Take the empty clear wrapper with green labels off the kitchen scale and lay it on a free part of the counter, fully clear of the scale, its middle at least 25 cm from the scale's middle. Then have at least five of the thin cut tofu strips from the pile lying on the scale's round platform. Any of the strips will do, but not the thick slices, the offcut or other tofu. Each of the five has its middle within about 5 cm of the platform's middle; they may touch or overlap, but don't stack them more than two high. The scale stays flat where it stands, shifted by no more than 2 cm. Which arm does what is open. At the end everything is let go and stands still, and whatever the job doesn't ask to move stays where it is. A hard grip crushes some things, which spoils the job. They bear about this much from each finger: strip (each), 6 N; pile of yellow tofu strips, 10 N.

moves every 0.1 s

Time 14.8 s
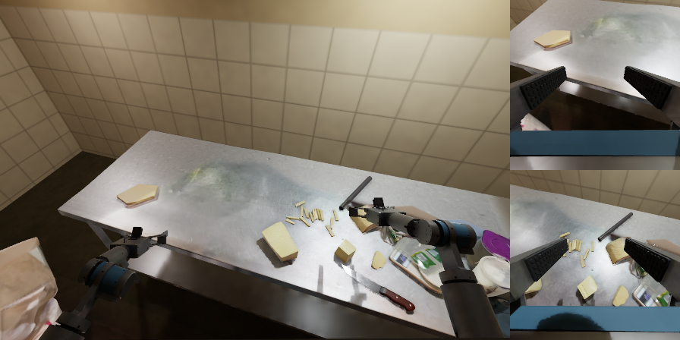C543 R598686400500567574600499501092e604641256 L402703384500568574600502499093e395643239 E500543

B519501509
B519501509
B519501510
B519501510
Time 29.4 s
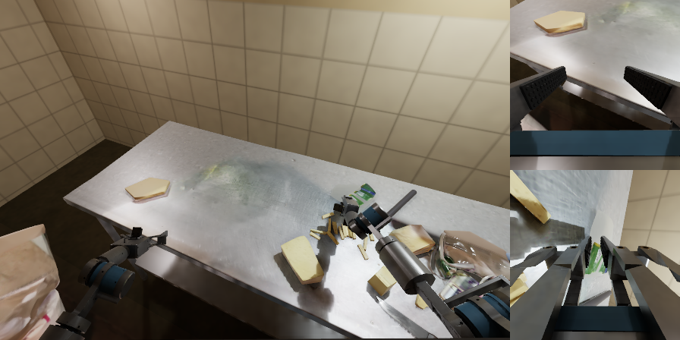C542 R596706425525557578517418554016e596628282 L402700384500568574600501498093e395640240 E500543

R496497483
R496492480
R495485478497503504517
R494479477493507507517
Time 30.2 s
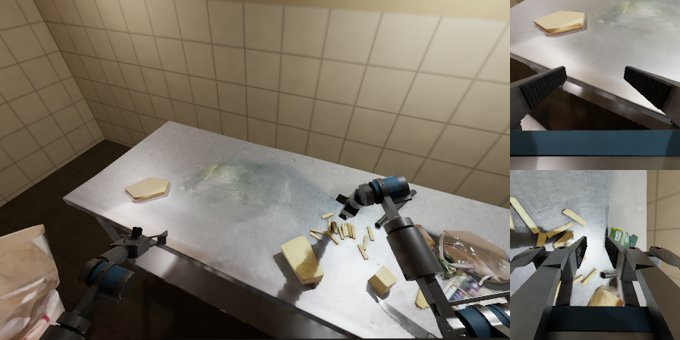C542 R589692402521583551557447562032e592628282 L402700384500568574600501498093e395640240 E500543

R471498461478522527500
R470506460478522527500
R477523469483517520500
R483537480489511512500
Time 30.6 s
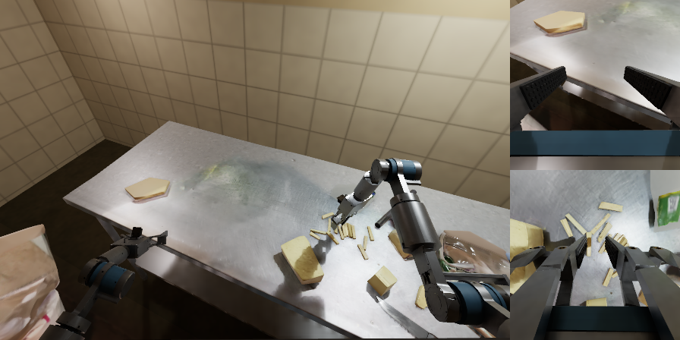C542 R577696387497598520587492548032e588619292 L402700384500568574600501498093e395640240 E500543

R492532490495505506500
R498523497
R500511500
R500503500
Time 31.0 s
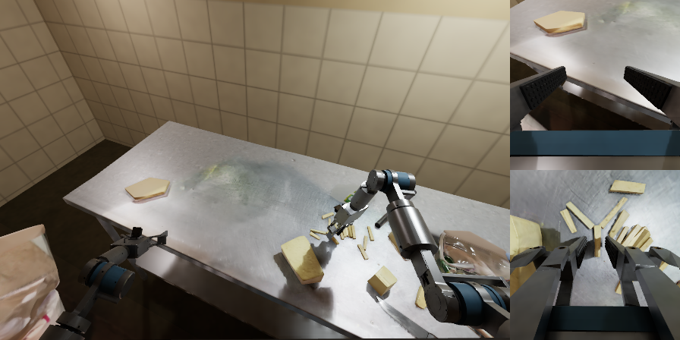C542 R574707383493599515590500544032e588620292 L402700384500568574600501498093e395640240 E500543

hold
hold
R501502500500500500489
R502503500500499500489
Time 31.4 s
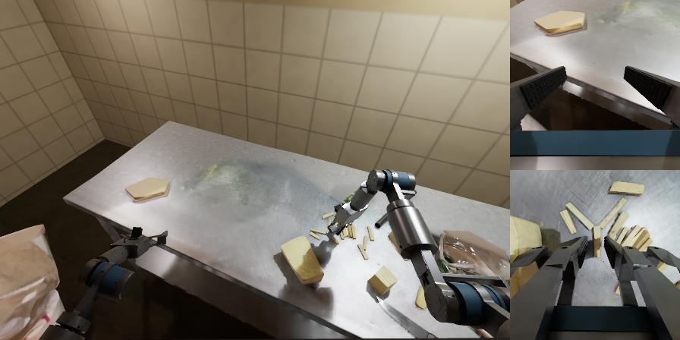C542 R575707383493599515589500545026e588620292 L402700384500568574600501498093e395640240 E500543

R502504500500499500493
R502504500
R502504499
R501503500
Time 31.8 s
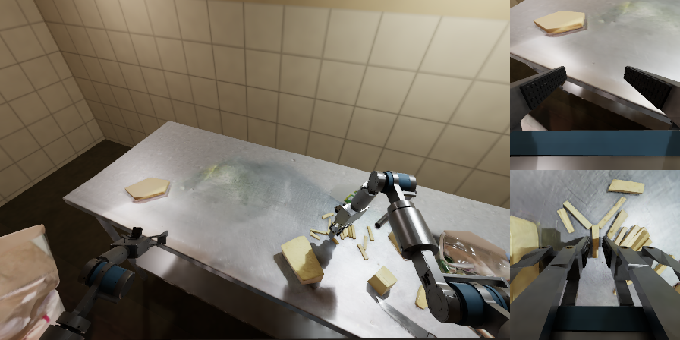C542 R575708383493599515589500545022e588620292 L402700384500568574600501498093e395640240 E500543

R500503500
R500504500
R501505500500499500500
R500504500
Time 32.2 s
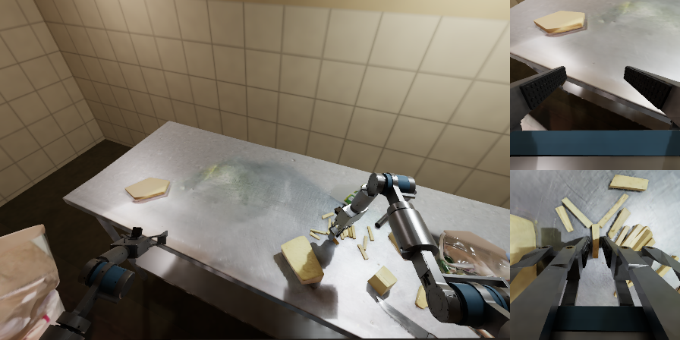C542 R575710383493599515589500546022e589620292 L402700384500568574600501498093e395640240 E500543

R500502500
R500502500
R500504500
R500503500
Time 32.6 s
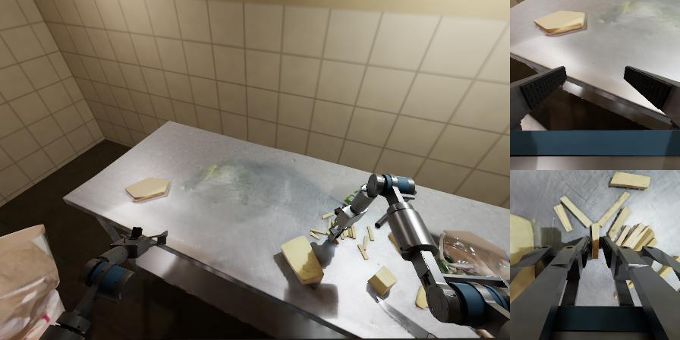C542 R575711383493599515589500546022e589620292 L402700384500568574600501498093e395640240 E500543

R500502500
R500502500
R500502500
R500502500
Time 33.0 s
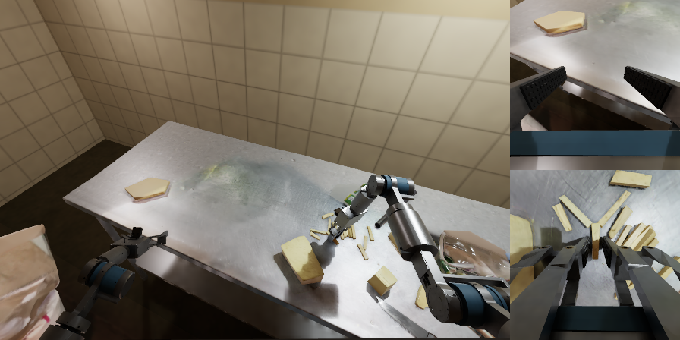C542 R575712383493599515589500546022e589620292 L402700384500568574600501498093e395640240 E500543

R500503500
R500502500
R500500500
hold
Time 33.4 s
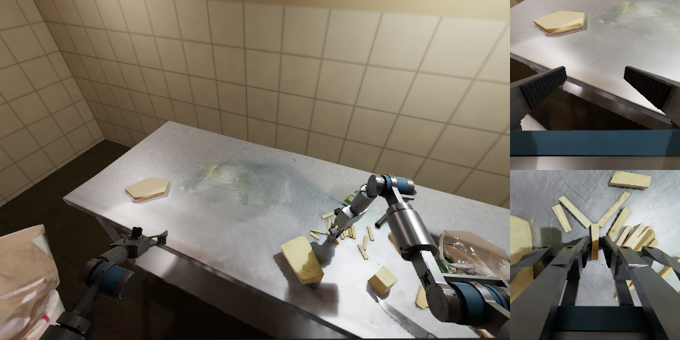C542 R575712383493599515589500546022e589620292 L402700384500568574600501498093e395640240 E500543

hold
hold
R500500500500500500484
R500500500500500500484
R500500500500500500493
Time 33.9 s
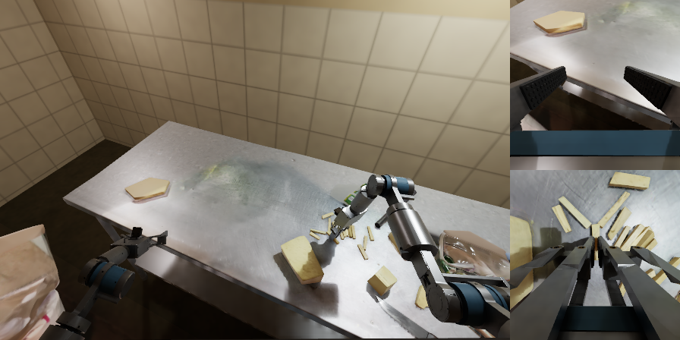C542 R576712384493599515589499546005e589620292 L402700384500568574600501498093e395640240 E500543

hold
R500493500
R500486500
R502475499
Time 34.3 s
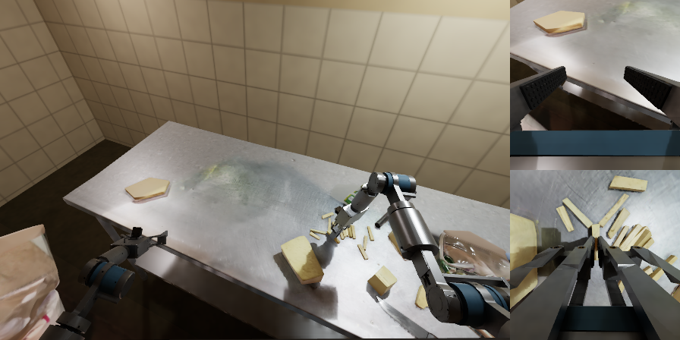C542 R575709383492599515589500546005e589620292 L402700384500568574600501498093e395640240 E500543

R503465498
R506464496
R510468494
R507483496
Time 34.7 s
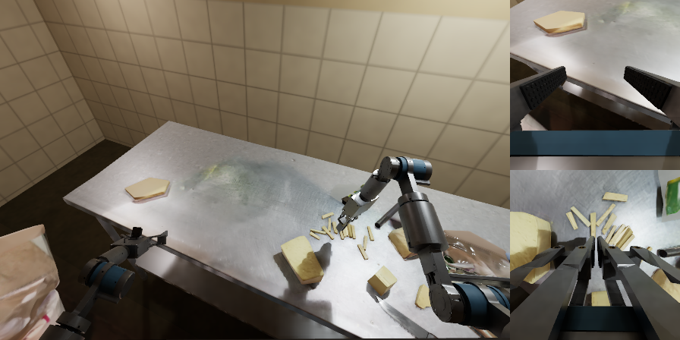C542 R578694381493599515589500546004e590620292 L402700384500568574600502498093e395640240 E500543

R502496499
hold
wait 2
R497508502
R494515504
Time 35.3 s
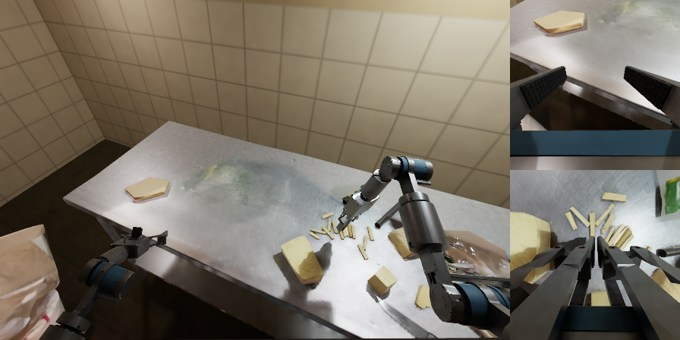C542 R578694382492599515589500546004e590620292 L402700384500568574600501498093e395640240 E500543

R492523506500501500500
R491529507
R493523505500501499530
R496517503500501499530
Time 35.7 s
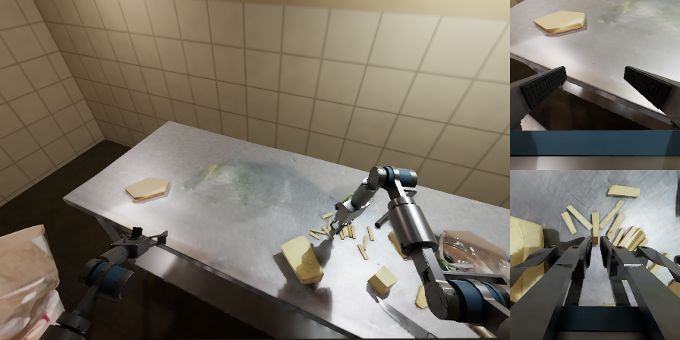C542 R575705384493599515590500545022e588619293 L402700384500568574600501498093e395640240 E500543

R498508502500500500519
R499502501
hold
hold
hold
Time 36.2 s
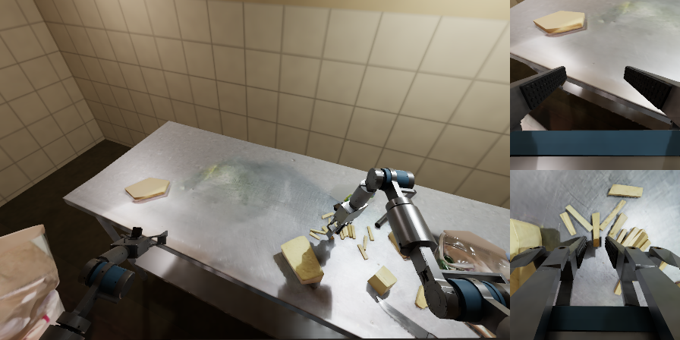C542 R574707384493599515590500544032e588618293 L402700384500568574600501498093e395640240 E500543

R500504501500499500487
R500507502500499500487
R501509501500499500492
R501510501
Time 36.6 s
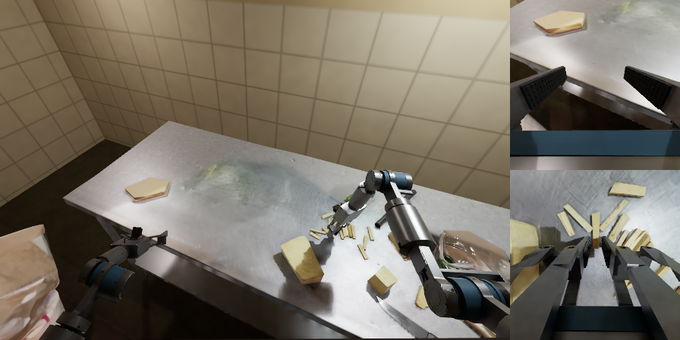C542 R574710385493599515589500546019e588618293 L402700384500568574600501498093e395640240 E500543

R500508500
R500506500
R500504500
R500503500
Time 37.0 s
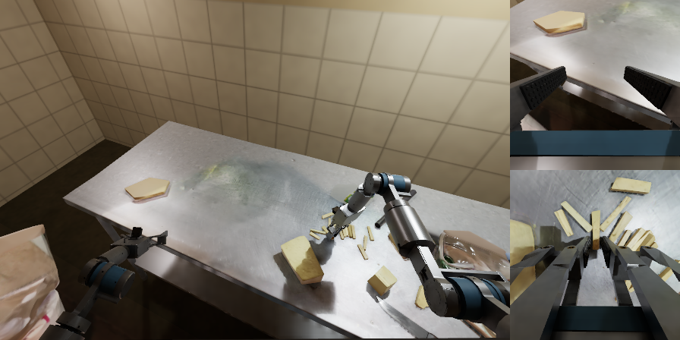C542 R574712385493599515589500546019e588618294 L402700384500568574600501498093e395640240 E500543

R499501503
R498501505
R498501505
R498500505
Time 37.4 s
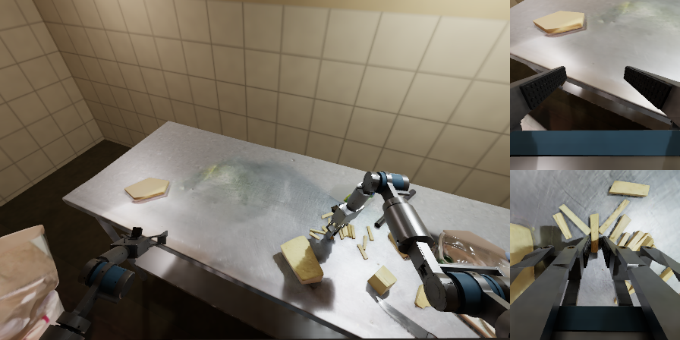C542 R574712386493599515589500546019e588616295 L402700384500568574600501498093e395640240 E500543

R498499503500500500486
R499500502500499500486
R500501500500500500494
hold
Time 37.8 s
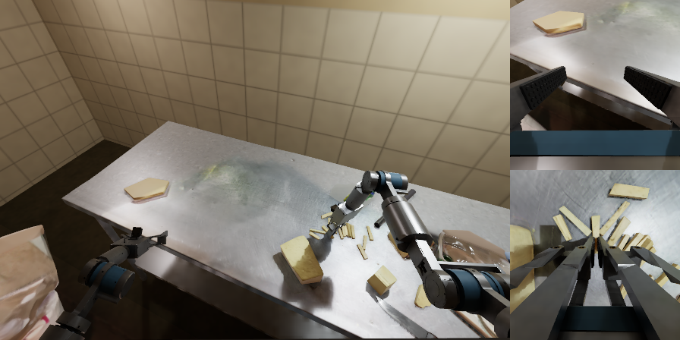C542 R573712387493599515589500546004e588615296 L402700384500568574600501498093e395640240 E500543

hold
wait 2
R499493500
R500486500
R501475499
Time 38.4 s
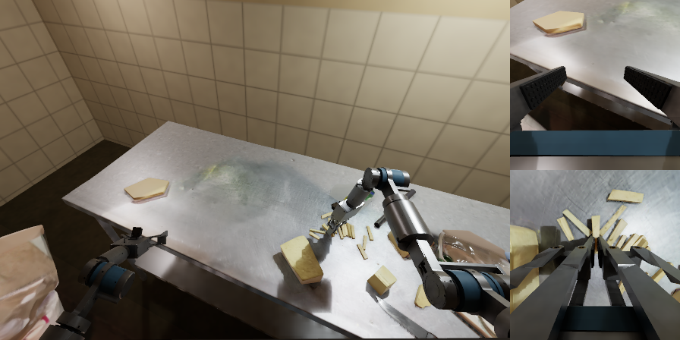C542 R573709387493599515589500546004e588616296 L402700384500568574600501498093e395640240 E500543

R502465499
R506466494
R510467494
R507483496
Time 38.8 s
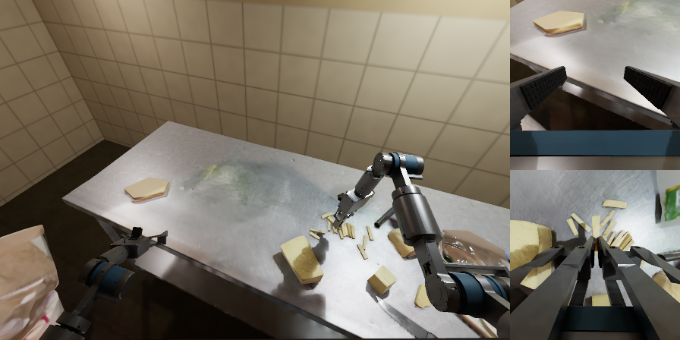C542 R576693385493599515589499546004e589617295 L402700384500568574600501498093e395640240 E500543

R502497499
hold
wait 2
R512498492
R525497484500502500500
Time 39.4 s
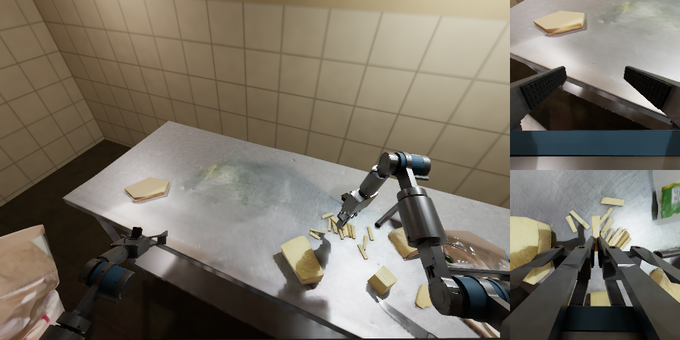C542 R579692383493599515589499546004e591619293 L402700384500568574600501498093e395640240 E500543

R541496474500505500500
R552494467500506500500
R557496464500507500500
R560497462500508500500
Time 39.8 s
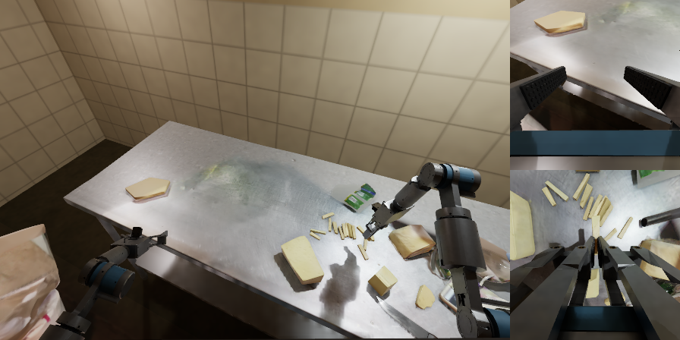C542 R598690371494599516592499538004e601626283 L402700384500568574600502498093e395640240 E500543

R560499462499509500500
R560501462499510500500
R560501462500510499500
R559501463500510499500
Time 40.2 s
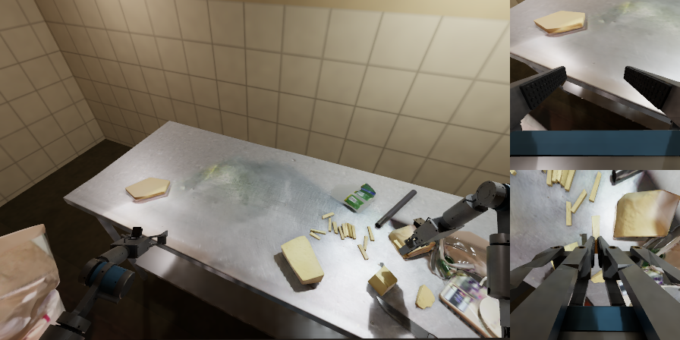C542 R627689353497599516597499523004e615630268 L402700384500568574600502498093e395640240 E500543

R559501463500510500500
R560502461499511500500
R559501462499510500500
R559501463500509500500
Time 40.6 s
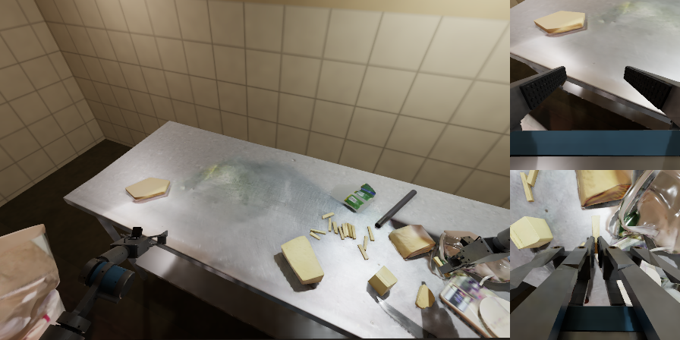C542 R652689336499599516600500508004e627629255 L402700384500568574600502498093e395640240 E500543

R559501463500508500500
R560501461500508500500
R560501462500506500500
R559502462500504499500
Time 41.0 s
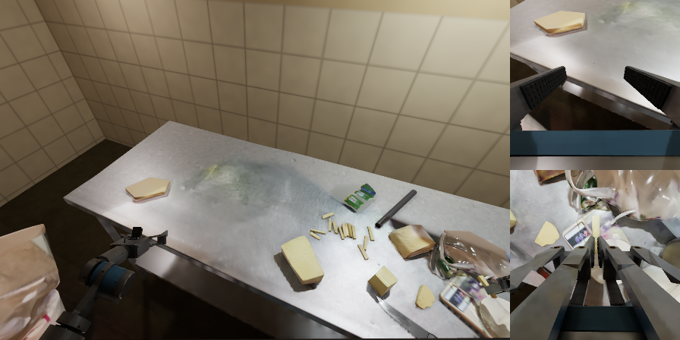C542 R677689320501599517600500499004e637626244 L402700384500568574600502498093e395640240 E500543

R550514468
R541525474
R522525486
R506522495
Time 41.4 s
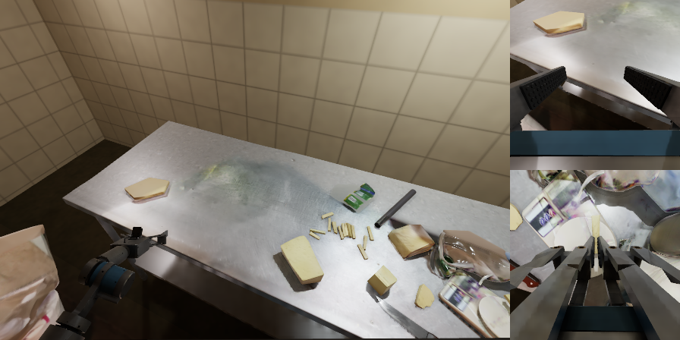C542 R691698311502599517600499497004e641623238 L402700385501568574600502498093e395640240 E500543

R500515499
R500507500
R500503500
hold
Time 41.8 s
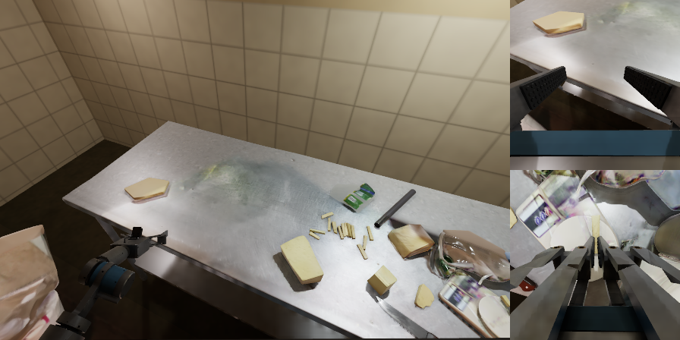C542 R691701312501598517600499497004e640624238 L402700385500568574600502498093e395640240 E500543

hold
hold
R500501500500500501509
R500501500500500500509
R500500500500500500507
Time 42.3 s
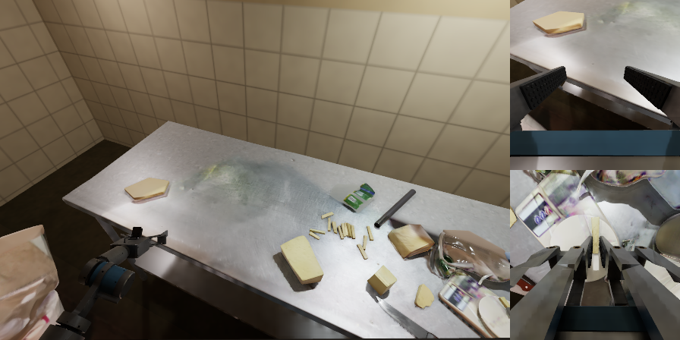C542 R691701311501599517600499497011e640624238 L402700385500568574600502498093e395640240 E500543

R501498501
R499489501
R498480501
R481476510
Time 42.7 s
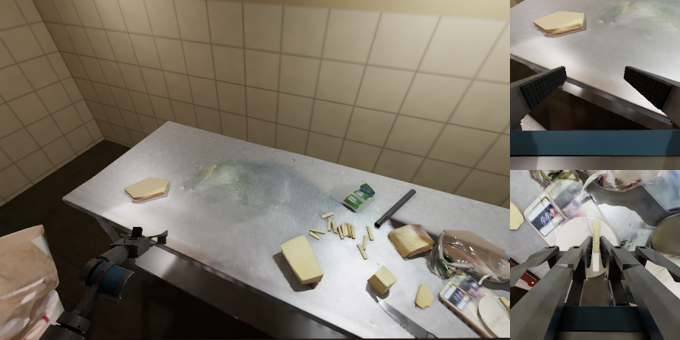C542 R689695312501599517600499497012e640624238 L402700385500568574600502498093e395640240 E500543

R464476519
R451487527500497500521
R444497531500496500521
R441500532501492501512
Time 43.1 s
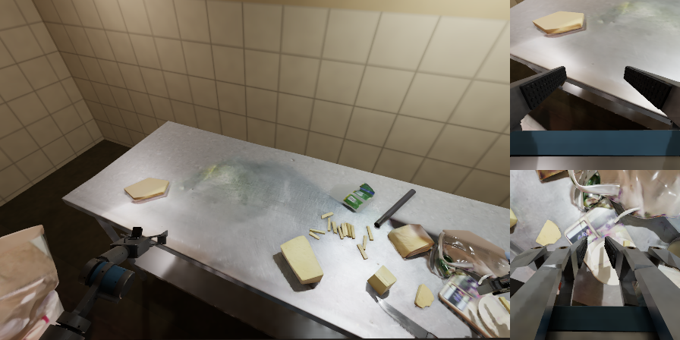C542 R668690324500599517600500501031e634627244 L402700384500568574600502498093e395640240 E500543

R441501532501488501500
R441502531501486501500
R441501532501484501500
R442501532502483501500
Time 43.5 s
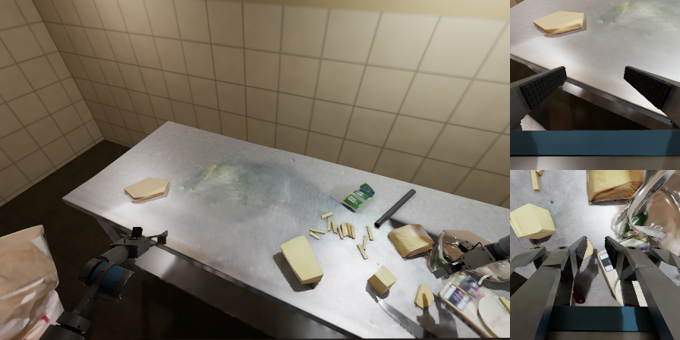C542 R643691338495598518597501523032e626630253 L402700384500568574600502498093e395640240 E500543

R441500532502482501500
R440501531501482501500
R441500532502482501500
R441500532502482501500
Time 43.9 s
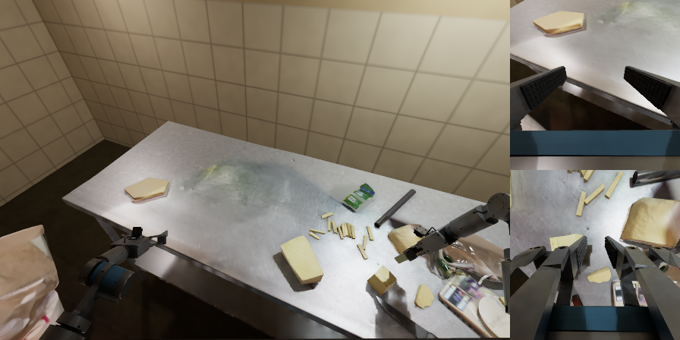C542 R617691352489598519587501549032e618631264 L402700384500568574600502498093e395640240 E500543

R441501532502482501500
R441500532502483501500
R441500533501484500500
R441500533501486500500
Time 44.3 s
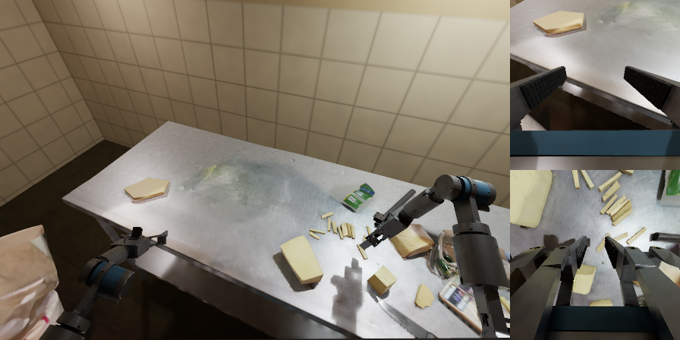C542 R592691366484597517572500569032e608628277 L402700384500568574600501498093e395640240 E500543

R441500532501487501500
R441503532501491501500
R442505532501496500500
R456521524
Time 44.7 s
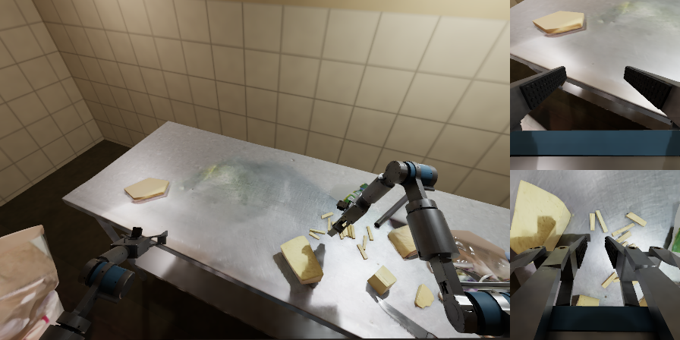C542 R568694380481597517564499577032e596622289 L402700384500568574600501498093e395640240 E500543

R468536516
R485532508
R496524501
R500513500
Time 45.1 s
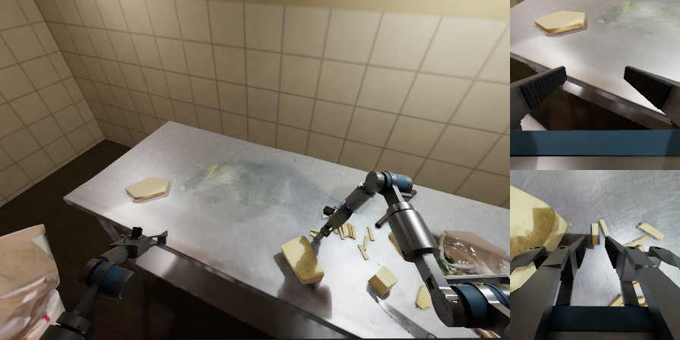C542 R562705383481597517564499577032e591621291 L402700384500568574600501498093e395640240 E500543

R500503499
hold
hold
hold
hold
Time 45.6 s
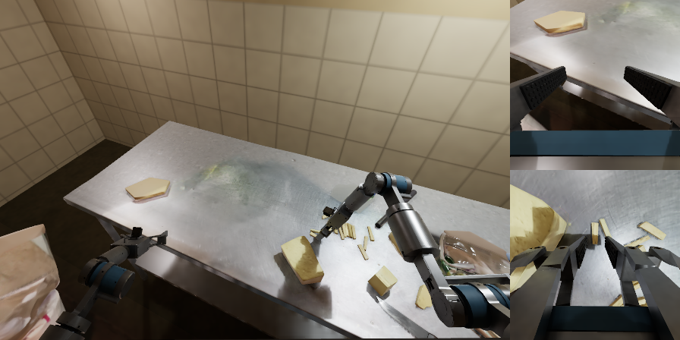C542 R562706383481597517564499577032e591621291 L402700384500568574600501498093e395640240 E500543

R501505498500500500487
R501508496500500500487
R500510497499500500492
R500511499
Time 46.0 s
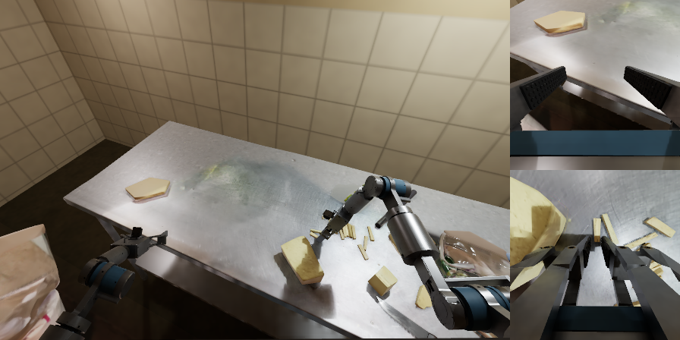C542 R562709381481597516564500577019e591621290 L402700384500568574600501498093e395640240 E500543

R501508500
R500505500
R500504500
R500503500
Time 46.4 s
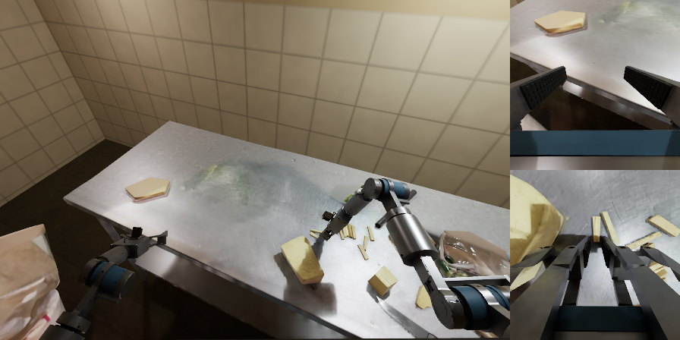C542 R563711381481597516564500577019e591621290 L402700384500568574600501498093e395640240 E500543

R498501502
R496501505
R495501505
R496500504
